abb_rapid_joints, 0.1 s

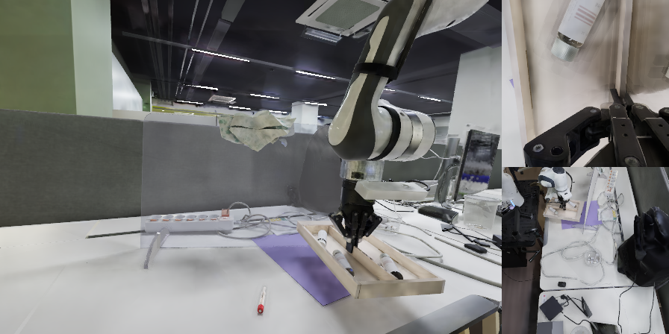R joints -20 11 5 -154 0 165 -1, 392 -104 89, -1 1 -100, 26 97 1, 5. Camera 53 327 330, 91 -40 -12, -39 -92 5
MoveAbsJ [-19.9,11.1,4.9,-154.2,0.2,165.1,-0.9], vmax, fine, tool0;
g_MoveTo 4.9;

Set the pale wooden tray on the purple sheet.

MoveAbsJ [-14.8,14.9,4.2,-153.5,-2.8,168.5,5.8], vmax, fine, tool0;
g_MoveTo 0.0;
